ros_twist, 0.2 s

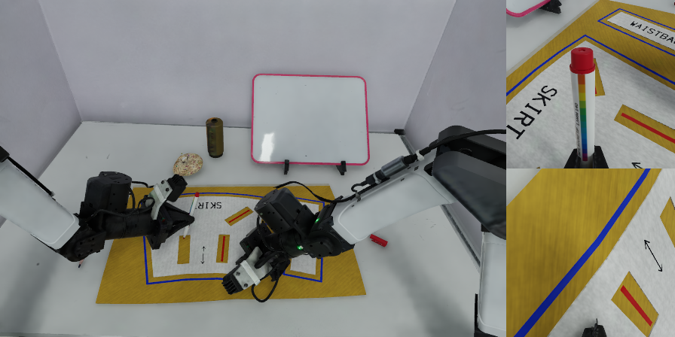R 221 -4 16, 24 60 -76, 56 55 62, 0. L 300 119 66, 44 -79 -42, -87 -49 1, 9. Camera -178 16 620, 76 -6 -65, -5 -100 4

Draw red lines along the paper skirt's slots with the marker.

right_twist: {linear: {x: 0.000, y: 0.000, z: 0.000}, angular: {x: 0.00, y: 0.00, z: 0.00}}
right_gripper: {position: 0.000}
left_twist: {linear: {x: -0.093, y: -0.003, z: -0.003}, angular: {x: 0.03, y: 0.00, z: 0.02}}
left_gripper: {position: 0.000}
